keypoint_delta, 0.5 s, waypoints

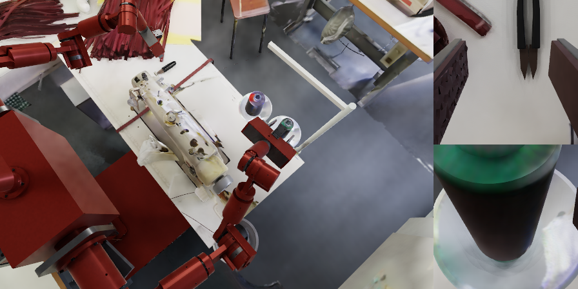R 225 893 284, 50 70 50, 70 0 -71, 72. L -251 1027 678, 10 99 10, 56 3 -83, 41. Camera 1153, 0 97 25, 100 0 0

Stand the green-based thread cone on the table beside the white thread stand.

R509503508551499451450499553 L501498501504499496498499504
